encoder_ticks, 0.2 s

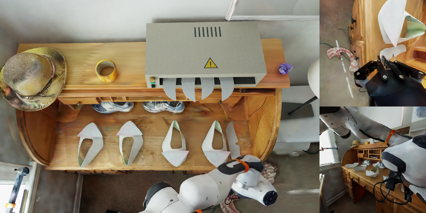R joints -27 58 -33 -84 77 125 -18, 523 -530 170, 48 13 -86, 85 14 50, 14. Camera 335 -145 1435, 34 8 -94, 16 -99 -2
1744,2708,1675,1089,2928,3475,1841,14

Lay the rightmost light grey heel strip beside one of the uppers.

1744,2696,1670,1076,2924,3471,1835,22
